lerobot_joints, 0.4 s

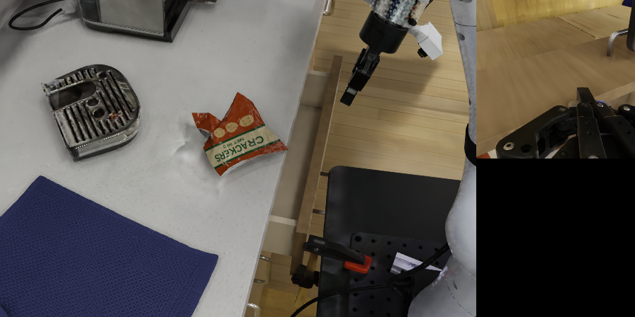R joints -42 34 -36 -123 51 119 -105, 438 174 163, -36 31 -88, -90 12 41, 0. Camera -391 252 968, 62 10 -77, 16 -99 0
{"j1.pos": -41.6, "j2.pos": 33.8, "j3.pos": -36.3, "j4.pos": -123.3, "j5.pos": 50.9, "j6.pos": 119.4, "j7.pos": -105.5, "grip.pos": 0}

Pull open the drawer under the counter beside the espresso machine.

{"j1.pos": -31.6, "j2.pos": 25.5, "j3.pos": -36.4, "j4.pos": -133.1, "j5.pos": 53.4, "j6.pos": 142.1, "j7.pos": -106.4, "grip.pos": 0}
